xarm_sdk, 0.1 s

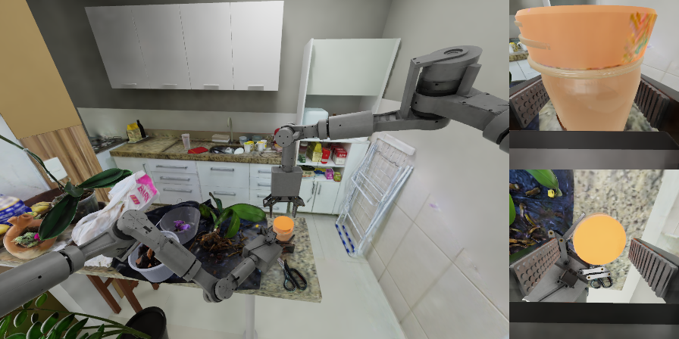R 547 -112 138, 0 -1 -100, 1 -100 1, 77. L 550 -126 47, 77 -61 -21, -62 -78 0, 77. Base. Camera 51 -2 594, 88 -1 -47, -1 -100 1
right.set_servo_cartesian([546.5, -112.0, 137.6, 179.6, -0.2, 0.7])
right.set_gripper_position(812)
left.set_servo_cartesian([550.5, -125.9, 47.3, -179.6, -78.1, -38.7])
left.set_gripper_position(816)
base.move(0.0, 0.0, 0.0)

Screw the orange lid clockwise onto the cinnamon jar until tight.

right.set_servo_cartesian([548.2, -113.4, 136.0, 179.6, -0.4, 0.4])
right.set_gripper_position(846)
left.set_servo_cartesian([555.0, -122.0, 47.4, -179.0, -78.2, -38.8])
left.set_gripper_position(707)
